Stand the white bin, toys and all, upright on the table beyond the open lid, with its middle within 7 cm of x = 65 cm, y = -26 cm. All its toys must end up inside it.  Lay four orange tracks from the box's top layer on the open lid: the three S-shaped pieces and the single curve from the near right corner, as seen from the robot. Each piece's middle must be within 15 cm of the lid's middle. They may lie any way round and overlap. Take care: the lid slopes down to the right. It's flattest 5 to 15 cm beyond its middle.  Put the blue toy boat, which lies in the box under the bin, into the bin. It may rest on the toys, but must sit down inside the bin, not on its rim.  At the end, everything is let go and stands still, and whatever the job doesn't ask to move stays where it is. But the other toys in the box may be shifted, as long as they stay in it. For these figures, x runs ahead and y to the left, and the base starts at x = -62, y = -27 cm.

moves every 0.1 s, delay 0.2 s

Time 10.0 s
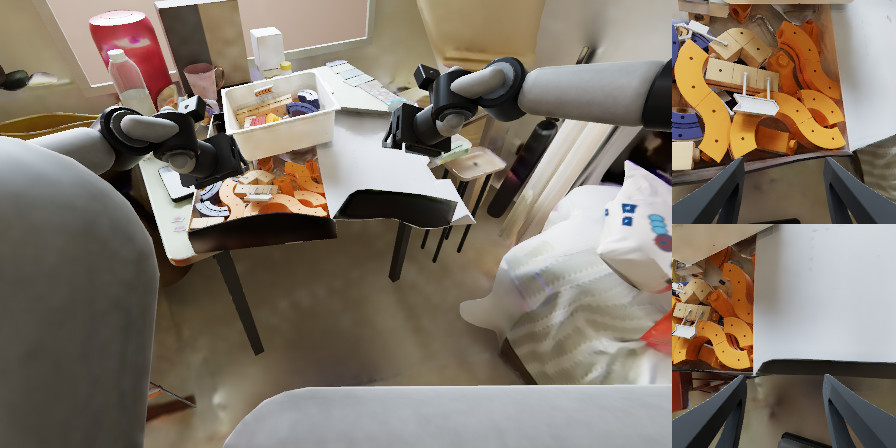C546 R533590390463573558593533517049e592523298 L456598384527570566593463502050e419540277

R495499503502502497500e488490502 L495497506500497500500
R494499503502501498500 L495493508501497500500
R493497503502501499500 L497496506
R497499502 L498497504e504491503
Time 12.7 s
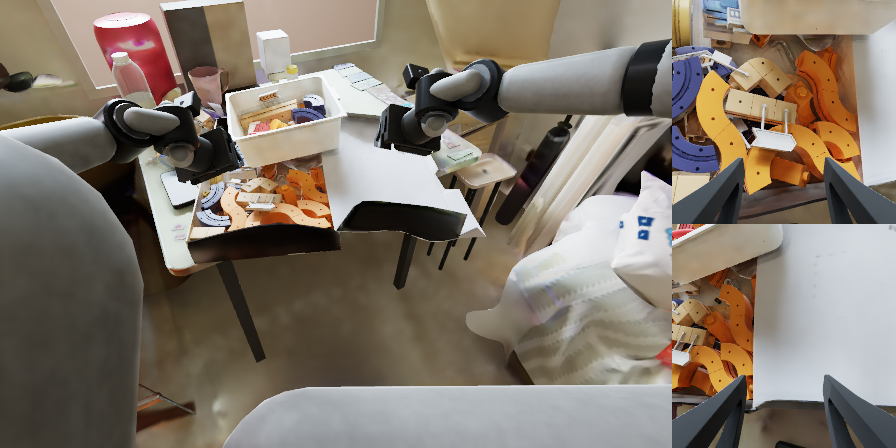C545 R526588393467572561594529516049e582518301 L449597387523572566593464507050e418534280

B520497506
B519496506
B519496505
B519496505
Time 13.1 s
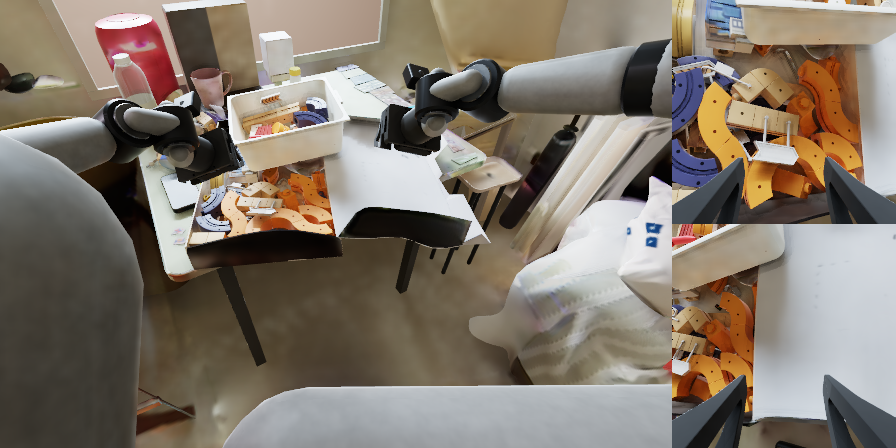C545 R526587392467572561594529517049e583517300 L449596385522572566593464508050e419533277

B519497505
B519497505
B519497506
B519496506
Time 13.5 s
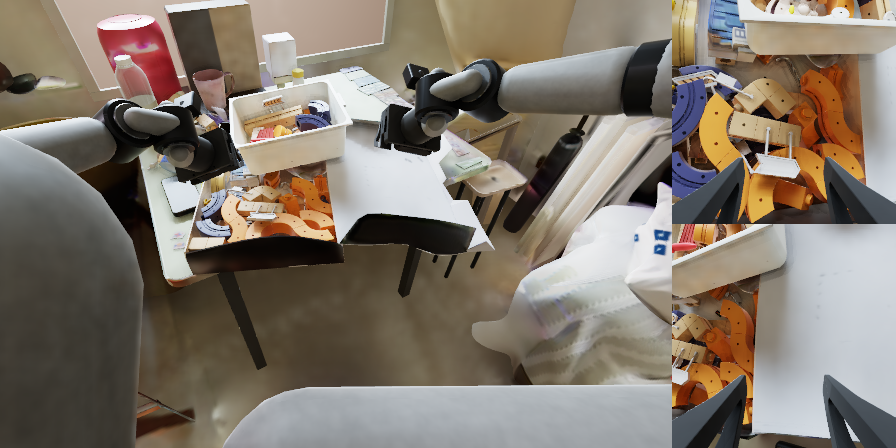C546 R524590391467572561594529517049e581520299 L447599384523572566593464507050e416536277

B519496505
B519496505
B519497505
B519497506
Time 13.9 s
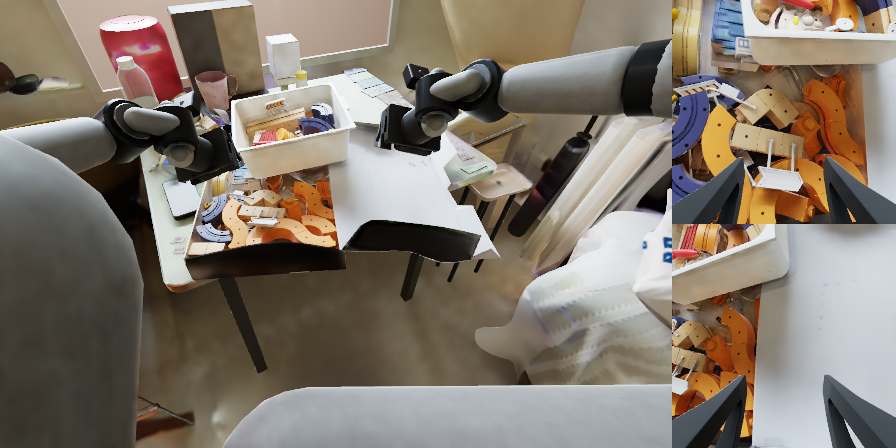C546 R527588394467572561594529517049e585518302 L451597386522572566593464508050e420534279

B519497506
B519496506
B519496505
B519496505
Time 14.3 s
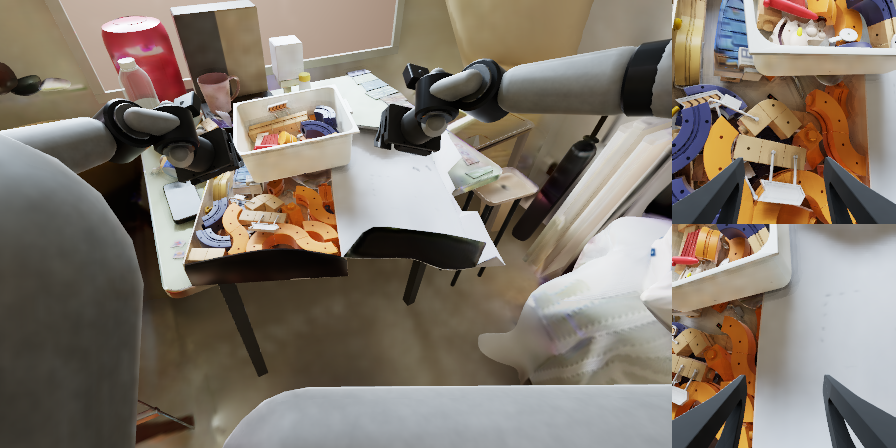C545 R520588393467572561594529517049e577517301 L444596386522572566593464508050e413533279

B519497505
B519497505
B519497506
B519496505
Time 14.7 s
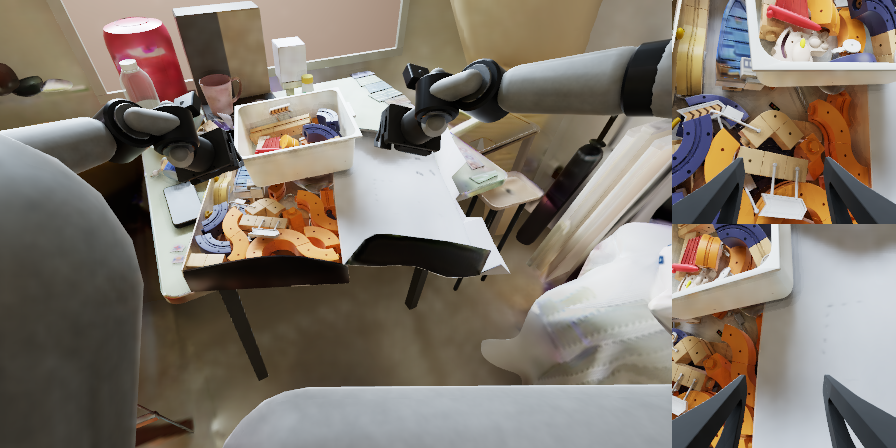C545 R524589393467572561594529517049e581518301 L448597386523572566593464508050e417534279

B519496505
B519496505
B519496506
B520497506
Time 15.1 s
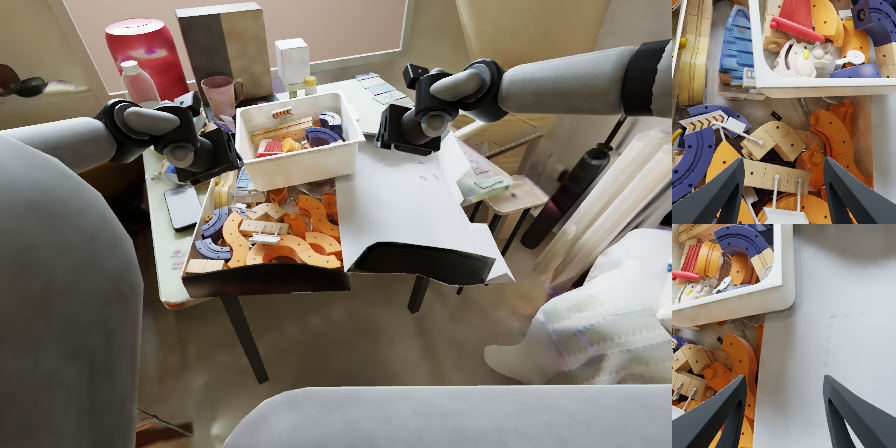C546 R522590393467572561594529516049e578520300 L445599386523572566593464507050e414536279

B520497506
B520497505
B519496505
B519496505
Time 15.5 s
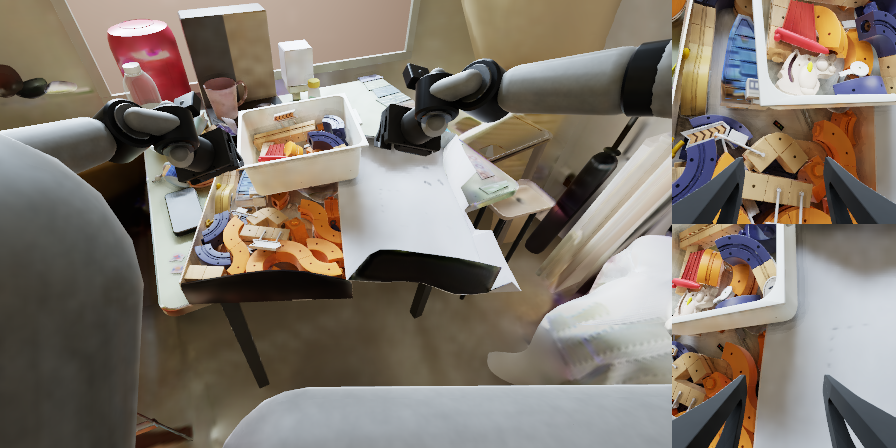C546 R524589393467572561594529516049e581519300 L448598386523572566593464507050e416535280

B519496505
B519497505
B519497506
B519497506
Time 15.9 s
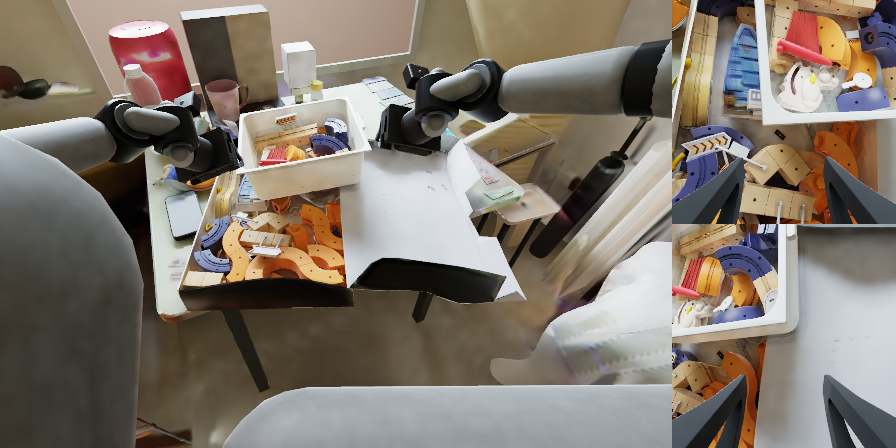C546 R525590393466572560594529518049e583520301 L449599385522572566593464509050e419536278

B519497506
B519496505
B519496505
B519496505
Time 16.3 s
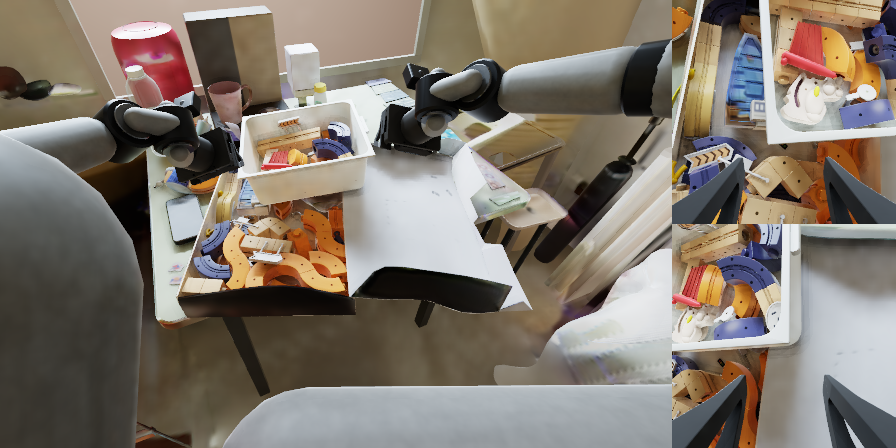C546 R526591392467572561594529517049e583521299 L449600385523572566593464507050e418537278

B519496505
B519497505
B519497506
B519497505
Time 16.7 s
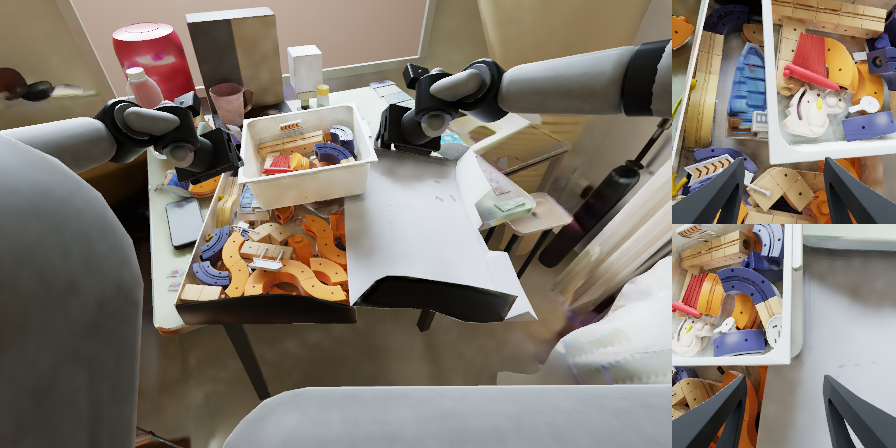C545 R526588392467572561594529517049e584518300 L450597385522572566593464508050e420534277

B519497505
B519497506
B519497506
B519497505
